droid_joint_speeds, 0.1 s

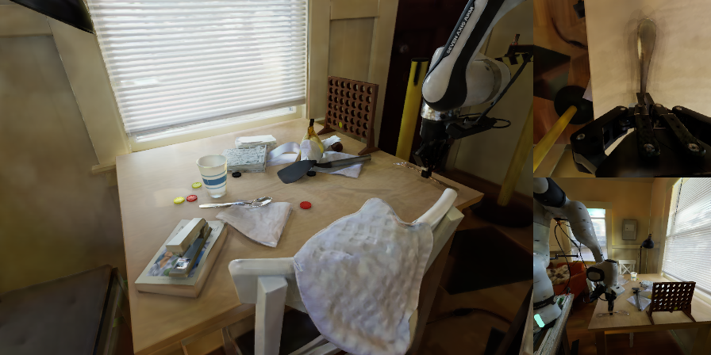R joints 10 12 -23 -156 18 166 -10, 372 -114 29, -2 0 -100, 32 95 -1, 6. Camera 167 734 441, 64 -61 -47, -71 -70 -6

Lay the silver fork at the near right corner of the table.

[-0.15, 0.10, 0.18, 0.03, 0.15, 0.09, -0.11, 1.00]
